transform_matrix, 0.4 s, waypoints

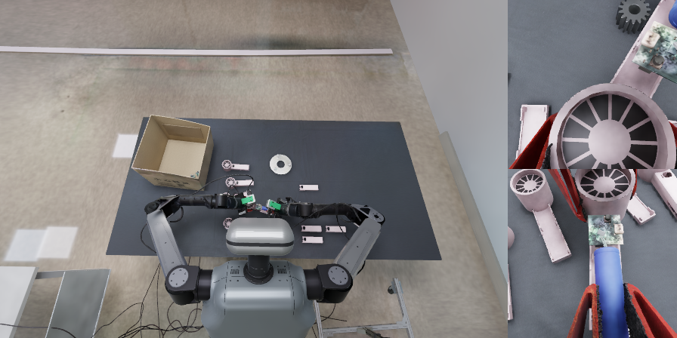R 317 -71 123, 20 67 -71, 96 -29 -1, 19. L 351 35 91, 14 -56 -81, -97 -24 0, 57. Camera 73 28 1246, 39 -2 -92, -1 -100 2
right matrix: 0.209 0.958 0.198 0.317 0.680 -0.287 0.675 -0.071 0.703 -0.006 -0.711 0.123; gripper: 0.019
left matrix: 0.196 -0.970 0.144 0.351 -0.790 -0.243 -0.562 0.035 0.581 -0.004 -0.814 0.091; gripper: 0.057

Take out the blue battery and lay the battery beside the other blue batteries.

right matrix: 0.205 0.958 0.200 0.317 0.677 -0.286 0.678 -0.077 0.707 -0.004 -0.708 0.128; gripper: 0.000
left gripper: 0.017
